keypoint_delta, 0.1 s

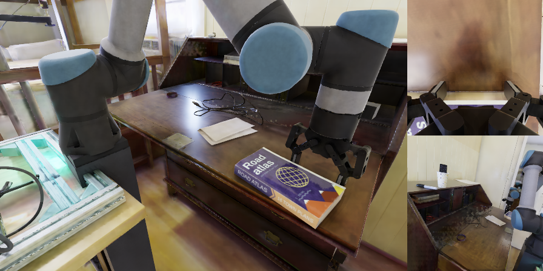R 243 280 344, -1 100 0, 62 1 -78, 85. Camera 285, 0 47 88, 100 0 0

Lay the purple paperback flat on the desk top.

R469499468510501513490500488
